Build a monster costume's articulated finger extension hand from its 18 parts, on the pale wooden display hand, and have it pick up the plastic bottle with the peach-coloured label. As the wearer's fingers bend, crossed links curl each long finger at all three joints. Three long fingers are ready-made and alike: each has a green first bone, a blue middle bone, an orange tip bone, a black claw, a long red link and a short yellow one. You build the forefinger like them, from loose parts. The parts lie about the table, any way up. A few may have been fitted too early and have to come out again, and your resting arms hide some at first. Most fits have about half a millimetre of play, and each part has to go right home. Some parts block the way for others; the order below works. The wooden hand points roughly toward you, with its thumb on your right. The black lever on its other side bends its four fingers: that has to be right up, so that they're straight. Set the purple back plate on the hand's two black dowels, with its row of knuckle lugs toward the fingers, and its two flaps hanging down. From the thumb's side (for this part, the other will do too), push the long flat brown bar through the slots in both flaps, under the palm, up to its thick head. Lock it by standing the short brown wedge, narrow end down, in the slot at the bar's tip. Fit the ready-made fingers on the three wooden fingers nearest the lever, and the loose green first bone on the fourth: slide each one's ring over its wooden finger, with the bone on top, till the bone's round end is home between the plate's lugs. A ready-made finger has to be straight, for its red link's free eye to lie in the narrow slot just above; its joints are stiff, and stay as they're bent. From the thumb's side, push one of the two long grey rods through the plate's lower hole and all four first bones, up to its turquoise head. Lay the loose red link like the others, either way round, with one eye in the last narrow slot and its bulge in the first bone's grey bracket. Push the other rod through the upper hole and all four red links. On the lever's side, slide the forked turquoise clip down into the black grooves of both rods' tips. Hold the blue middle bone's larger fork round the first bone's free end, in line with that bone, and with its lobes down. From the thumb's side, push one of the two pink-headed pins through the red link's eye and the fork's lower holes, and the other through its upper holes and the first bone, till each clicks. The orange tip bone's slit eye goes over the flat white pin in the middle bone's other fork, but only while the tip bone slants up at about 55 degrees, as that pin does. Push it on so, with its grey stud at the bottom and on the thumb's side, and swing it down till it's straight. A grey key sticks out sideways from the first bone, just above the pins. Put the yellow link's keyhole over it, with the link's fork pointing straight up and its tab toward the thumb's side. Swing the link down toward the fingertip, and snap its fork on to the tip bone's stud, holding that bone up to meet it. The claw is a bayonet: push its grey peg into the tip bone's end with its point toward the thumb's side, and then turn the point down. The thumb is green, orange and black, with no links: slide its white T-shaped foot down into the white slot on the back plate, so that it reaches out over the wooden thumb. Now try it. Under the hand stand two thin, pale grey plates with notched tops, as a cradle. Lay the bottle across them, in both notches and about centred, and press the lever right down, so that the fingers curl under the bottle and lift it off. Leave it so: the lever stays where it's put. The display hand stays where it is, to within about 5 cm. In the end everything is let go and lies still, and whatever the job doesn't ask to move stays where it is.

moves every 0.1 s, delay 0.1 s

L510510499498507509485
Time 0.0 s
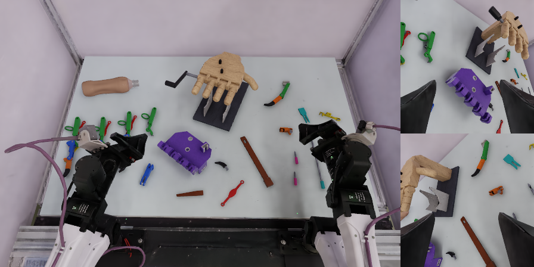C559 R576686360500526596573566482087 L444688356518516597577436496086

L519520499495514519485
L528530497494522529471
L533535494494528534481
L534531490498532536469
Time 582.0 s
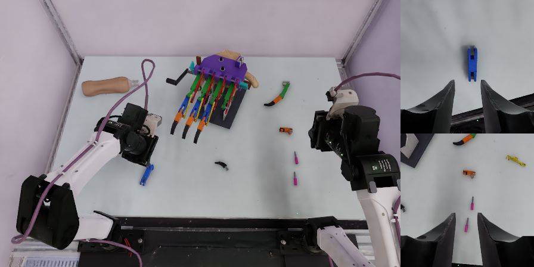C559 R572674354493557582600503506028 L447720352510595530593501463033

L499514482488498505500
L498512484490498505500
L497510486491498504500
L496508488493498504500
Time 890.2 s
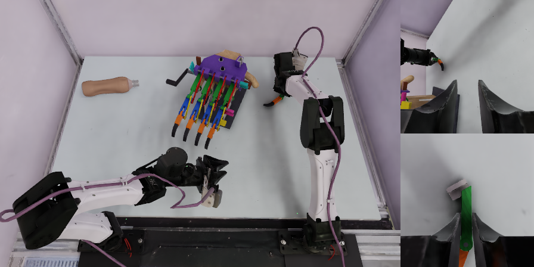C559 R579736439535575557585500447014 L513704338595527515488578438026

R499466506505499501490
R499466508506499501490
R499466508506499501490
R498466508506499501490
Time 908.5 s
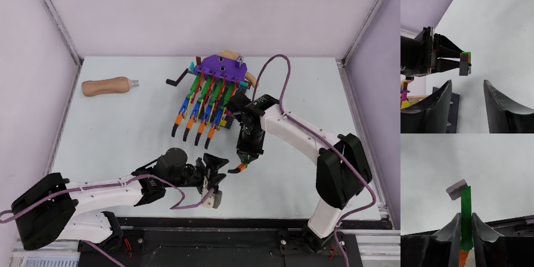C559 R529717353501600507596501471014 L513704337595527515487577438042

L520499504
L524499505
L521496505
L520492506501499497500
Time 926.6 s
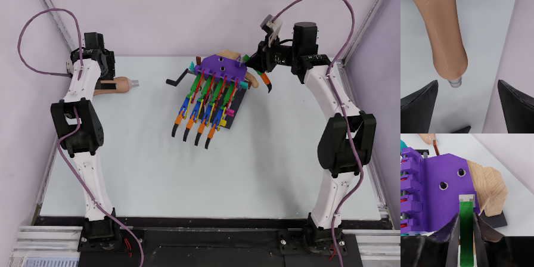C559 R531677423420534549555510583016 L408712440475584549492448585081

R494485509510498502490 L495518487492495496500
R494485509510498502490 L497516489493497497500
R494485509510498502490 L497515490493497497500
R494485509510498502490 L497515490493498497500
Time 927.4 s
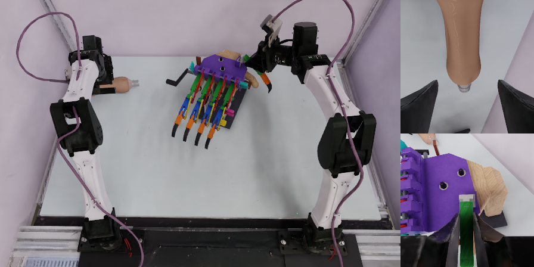C559 R531677423420534549555510583016 L407717437477588541485455588081

R494486509510498502490
R494485509510498502490
R494485509510498502490
R500489503510498502490
R507493497510498501490 L500500501
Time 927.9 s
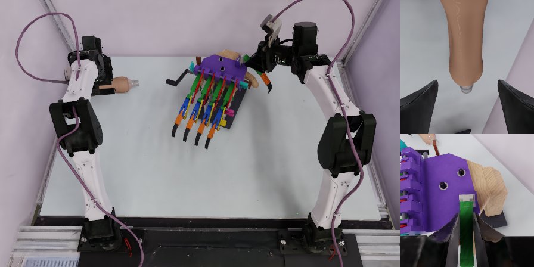C559 R531677423420534549555510583016 L406717436477589540485456589081

R513495491510498501490
R519497485507498501490
R515482493506499501490
R512469503506500501490
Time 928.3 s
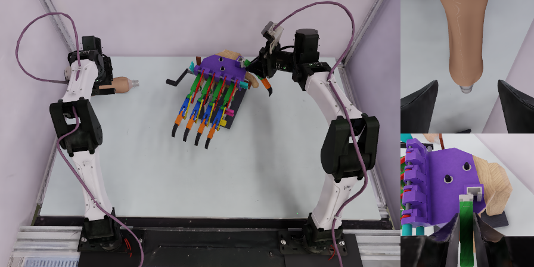C559 R532679419419532549553507584016 L406717436477589540485456589081

R506469507505500501490
R498473511504500501490
R493486512
R492495513
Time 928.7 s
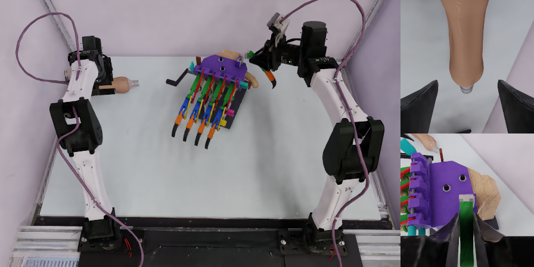C559 R533670421418527551553501585016 L406717436477589540485456589081

R491503514496500500490
R492514512494501500490
R496520510493502500490
R498522509494502500490
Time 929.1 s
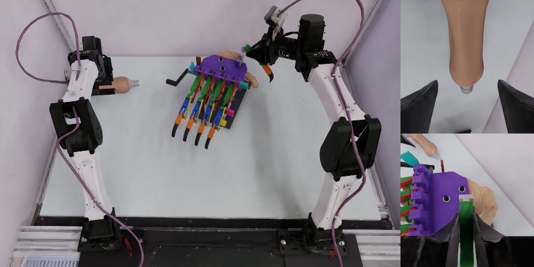C559 R530666423417526550551499586016 L406717436477589540485456589081

R499521509494503500490
R498524510494503500490
R497526510495503500490
R498525510495503500490
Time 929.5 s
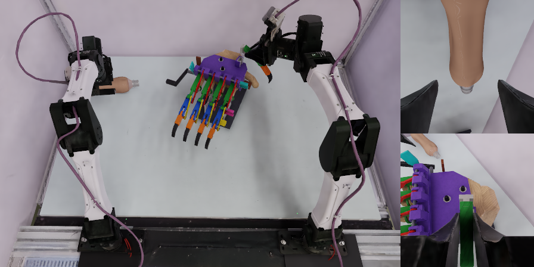C559 R529667423417526550551499586016 L406717436477589540485456589081

R500524509494503500490
R501520510495503501490
R502518509495503501490
R502518509495503501490
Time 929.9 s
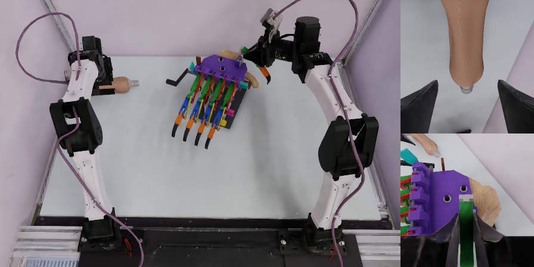C559 R528668423417527550551499586016 L406717436477589540485456589081

R502519509495503500490
R502519508495502500490
R502514505496502500490
R502505502
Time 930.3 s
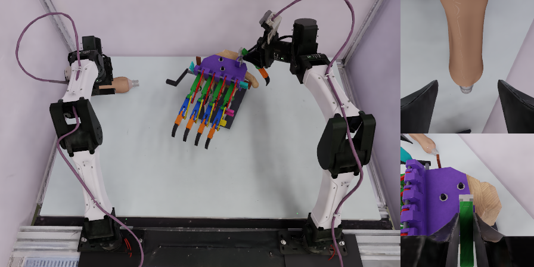C559 R529673425418528550553502585016 L406717436477589540485456589081

R501498500
R501494500
R501494500
R501494500
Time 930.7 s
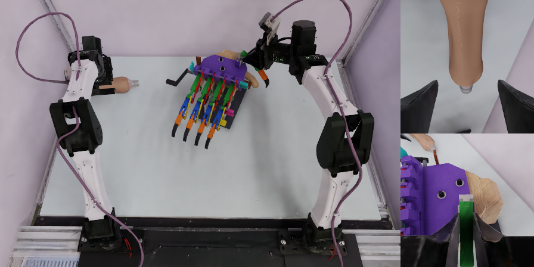C559 R529675425419529550554504584016 L406717437477589540485456589081

R501494500
R501495499
R501494499
R501495499
R501495499
R500495499
R500495499
R500495499
R500495499
R500495499
R499495499
R500495499
R500496497
R501497496
R501497496
R501499496
R500502496
R499506497
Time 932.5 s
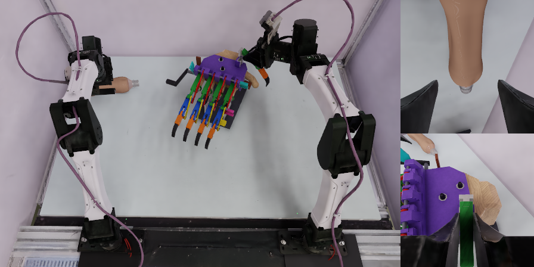C559 R529672425419528551554502584016 L406717437476589540485456588081

R499507497
R500507497
R500506498
R500504498
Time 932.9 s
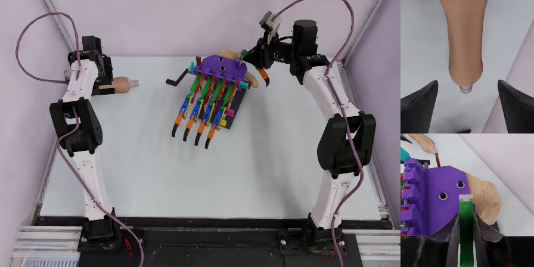C559 R529673424419528551554503584016 L406717437476589540485456588081

hold
hold
hold
hold
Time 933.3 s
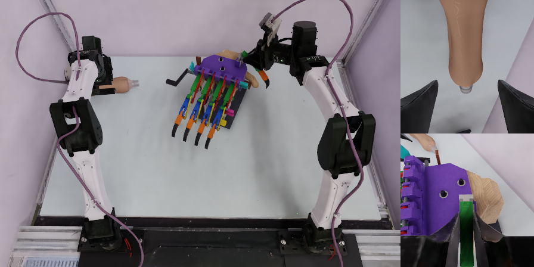C559 R529674424419529550554504584016 L406717437476589540485456588081

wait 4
R500502500
R500504500
R500506500
R500507501
R500506501
R500506501
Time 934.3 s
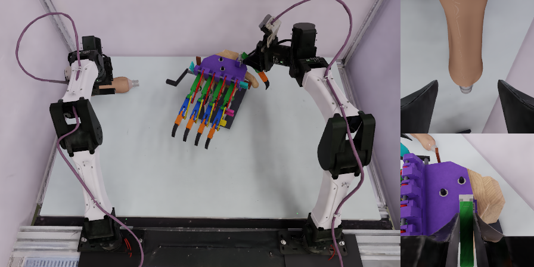C559 R529676424419529550553504584016 L406717437476589540485456588081

R500504501
R500503500
R499502500
hold
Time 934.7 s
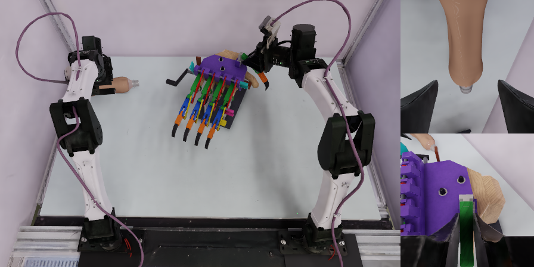C559 R529676424418528550553503584016 L406717437476589540485456588081

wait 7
R500503501
R501504501
R501506501
R500507502
R500507501
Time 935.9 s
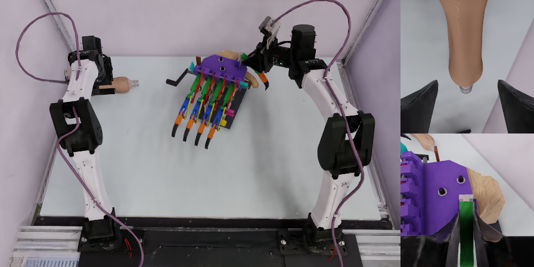C559 R529677424418528551553503585016 L406717437476589540485456588081

R500506501
R500506501
R500505501
R500505501
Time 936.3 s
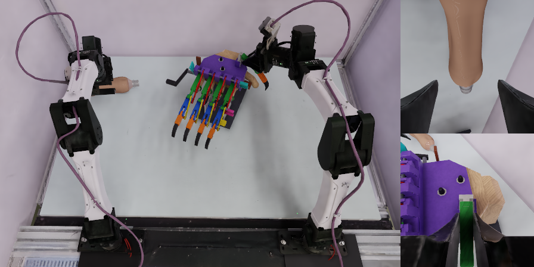C559 R529677424418528551553502585016 L406717437476589540485456588081

R500505501
R500505501
R500505501
R500505501
R500505501
R500505501
R500505501
R500505501
R500505501
R500505501
R500504501
R500504500
R500503500
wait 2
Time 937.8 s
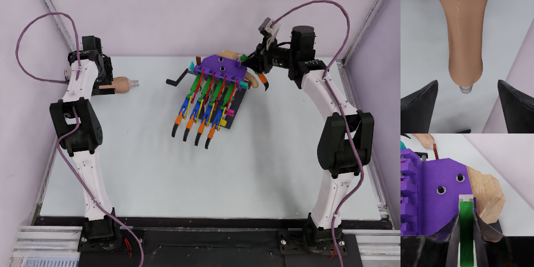C559 R529678424418528550553503585016 L406717437476589540485456588081

hold
R500502500
R500505500
R500508500
R500510500
R500510501
R500510501
R500510501
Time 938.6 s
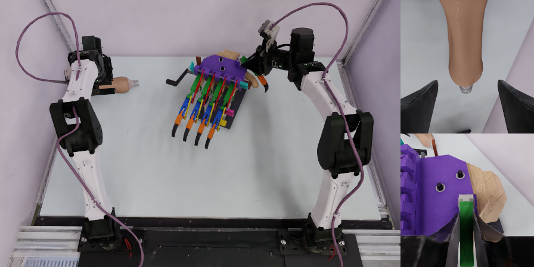C559 R529680424418529550553504585016 L406717437476589540485456588081

R500510501
R500506501
R500504501
R500503501
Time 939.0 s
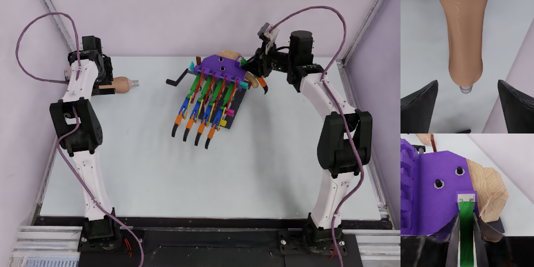C559 R529683424418529550553504585016 L406717437476589540485456588081

R500503501
R500502501
R501502501
hold
hold
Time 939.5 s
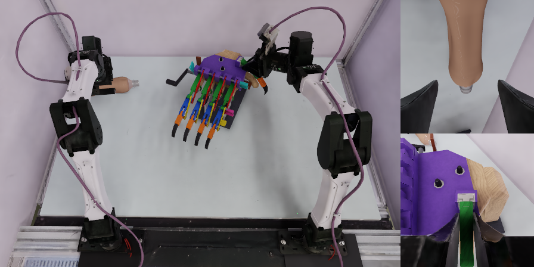C559 R529683424418529550553503585016 L406717437476589540485456588081

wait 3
R500502501
R500503501
R500503501
R501503501
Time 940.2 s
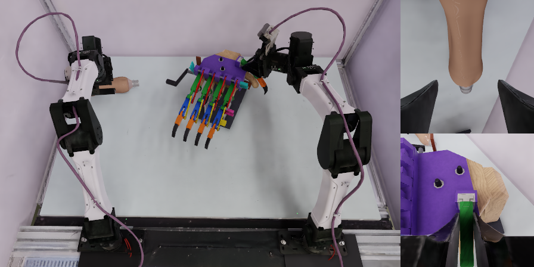C559 R529683424418528550553503585016 L406717437476589540485456588081

R501503501
R501503501
R501503501
R501503501
R501503501
R500503501
R500503500499500500514
R501503501499500500506
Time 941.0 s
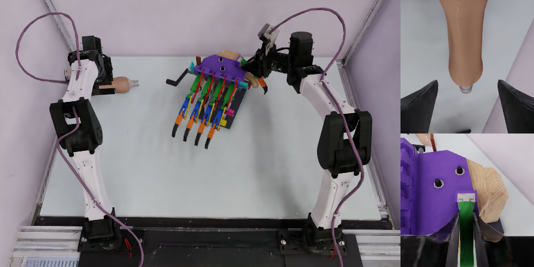C559 R529683424418528550553503585016 L406717437476589540485456588081

R501503501499501500505
R500503499
R500503499
R501502499
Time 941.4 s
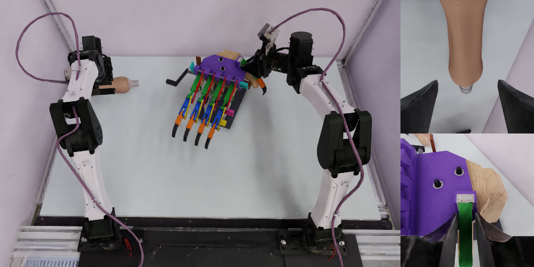C559 R529683425418527550553502585022 L406717437476589540485456588081

R501502499
R500502499
R500502499
R501502499
R501502499
R501502499
R500502499
R500502499
R501502499
R501498499499500499512 L496510503500500500495
R501494499499500499512 L491519507500500501495
R501489497499499499510 L487526510500500502492
R501484495 L485532510
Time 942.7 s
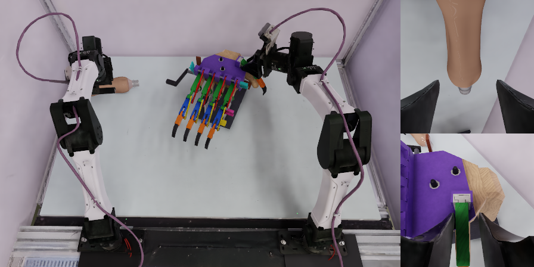C559 R530683426419528552555502584033 L406718438476588541485455588076

R502482494 L485528508
R502477494 L487520507
R502473494503497501500 L489513507
R503470495504497501500 L491510507501500502500
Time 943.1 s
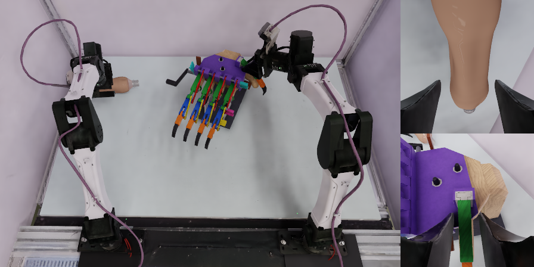C559 R530683424420531551555506583033 L403727440476589539486457589073

R503468495506497501500 L493509506
R502468496506497501500 L493509506
R501468497508497501500 L493508506
R501468498508497501500 L492508506
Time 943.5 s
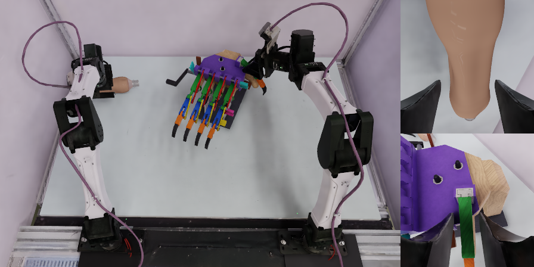C559 R531683424420533550555509583034 L402730441475588539486457589073

R500468498509497501500 L492508506
R500467498509497501500 L493506504
R500467499509497501500 L493503503
R500468499510497501500 L494501502
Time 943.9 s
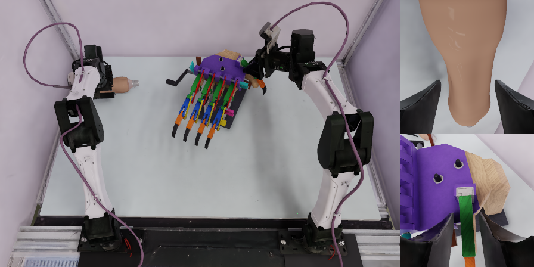C559 R531683423420534549555510583034 L402732442475588539486456589073

R499469500510497502500 L495500502
R497473499509497502500 L495500502
R496477499508498502500 L495500502
R497483501507498501500 L495501502
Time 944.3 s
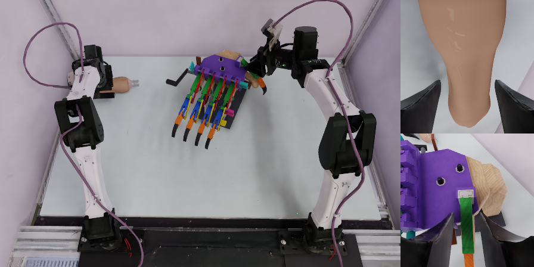C559 R531679423419532549554507584034 L401731442475588540487456589073

R498491502504499501500 L496502501
R498498502 L499502500
R499504502
R500506501
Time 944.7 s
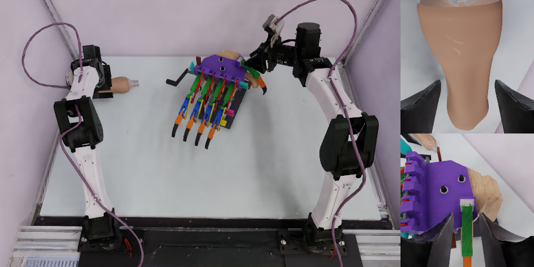C559 R531674423418528550552502585034 L400732443474588540486456589073

R500506501
R500506501
R500506501
R500506501
R500506501
R500506501
R500506501
R500506501
R500506501
R500505501
R501505501
R501505501
R501505501
R500504500
